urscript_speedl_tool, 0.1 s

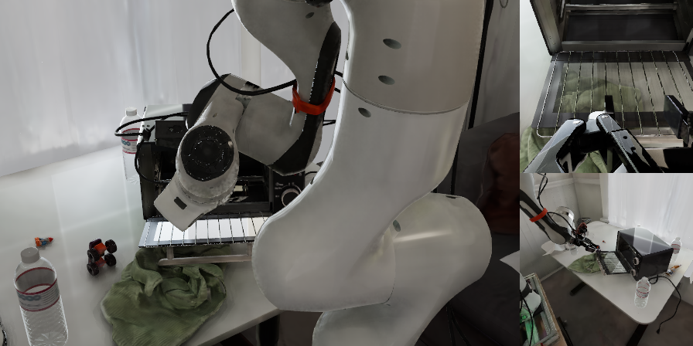R -93 581 926, -8 66 74, 100 2 9, 50. Camera 767, 0 49 87, 100 0 0

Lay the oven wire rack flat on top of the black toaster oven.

speedl(in_tool([-0.032, -0.002, 0.018, 0.01, -0.12, -0.03]), a=5)
rq_move(74)
